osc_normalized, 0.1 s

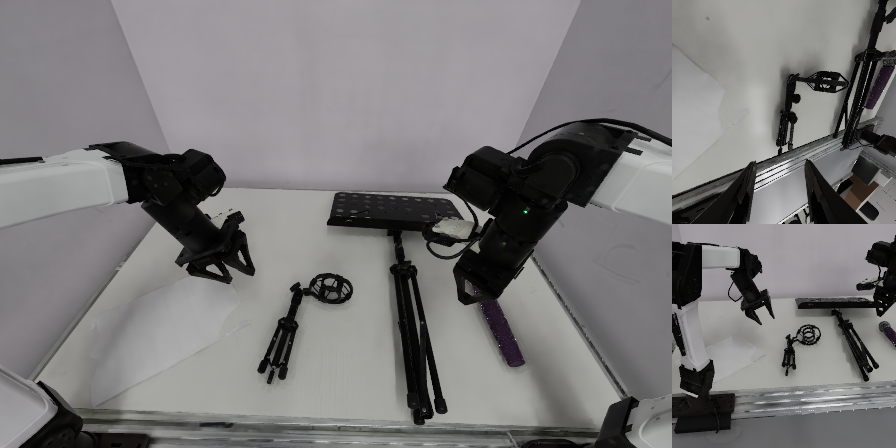R 201 -217 209, 7 6 -100, -70 71 0, 47. L 254 188 167, -2 -43 -90, 0 -90 43, 51. Camera -88 6 591, 75 0 -66, 2 -100 2

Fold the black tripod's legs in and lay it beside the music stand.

[0.000, 0.000, 0.000, 0.000, 0.000, 0.000, -0.01, 0.000, 0.000, 0.000, 0.000, 0.000, 0.000, -0.10]
